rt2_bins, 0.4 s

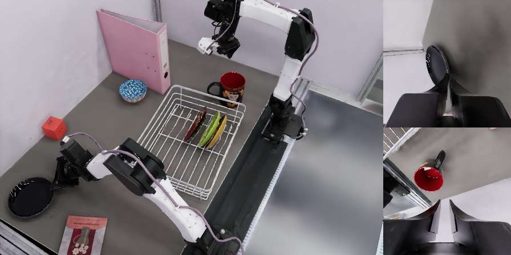R 278 -354 213, 13 9 -99, 93 -36 9, 24. L 579 356 22, 77 30 -57, -34 -56 -76, 5. Camera -107 614 1031, 31 -55 -78, -87 -49 0

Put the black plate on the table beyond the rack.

0 128 128 128 128 128 128 187 128 128 128 128 127 129 255
